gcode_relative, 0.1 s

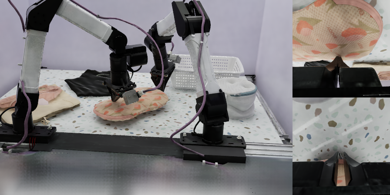R 392 -127 43, 27 -17 -95, -46 -89 3, 14. L 199 38 69, 17 2 -99, -67 74 -10, 0. Camera -948 -181 547, 92 8 -37, 9 -100 1

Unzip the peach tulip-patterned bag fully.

T1 G91 G1 X1.2 Y8.4 Z-0.3 A0.1 B0.2 C3.7 S12.8
